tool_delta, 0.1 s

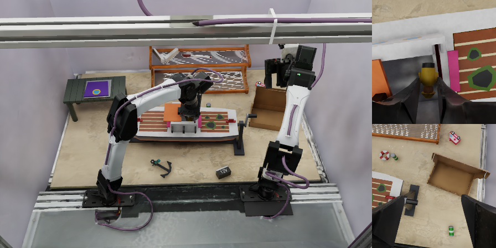R 338 809 930, -15 52 84, 98 0 18, 87. L 18 1011 919, 6 89 46, 99 0 -14, 24. Camera 1172, 0 75 66, 100 0 0

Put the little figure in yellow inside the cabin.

R500500500500500500500 L498496502500501500476
